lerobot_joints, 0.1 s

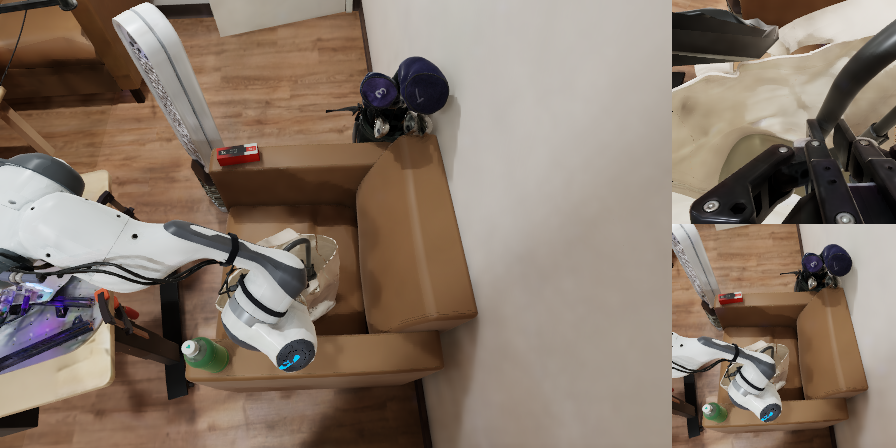R joints -32 53 0 -76 35 98 39, 596 -209 124, -3 71 -71, 100 5 1, 15. Camera 646 -557 1054, 13 44 -89, 96 -28 0
{"j1.pos": -32.3, "j2.pos": 53.5, "j3.pos": -0.5, "j4.pos": -75.6, "j5.pos": 35.5, "j6.pos": 97.9, "j7.pos": 39.4, "grip.pos": 17}

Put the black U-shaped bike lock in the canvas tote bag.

{"j1.pos": -31.7, "j2.pos": 53.6, "j3.pos": -1.2, "j4.pos": -75.9, "j5.pos": 35.9, "j6.pos": 98.1, "j7.pos": 38.7, "grip.pos": 0}
